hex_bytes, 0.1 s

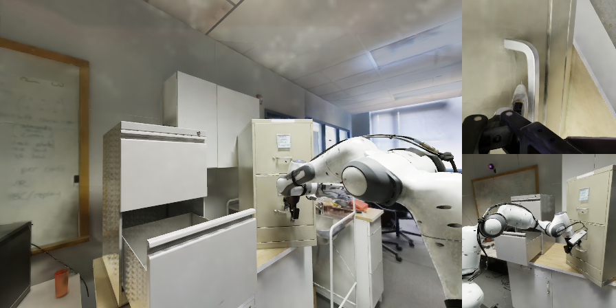R 324 342 1008, -3 90 42, 8 43 -90, 89. Camera 538, 0 -3 100, 100 2 0

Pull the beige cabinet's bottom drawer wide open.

8008118008127F7803000
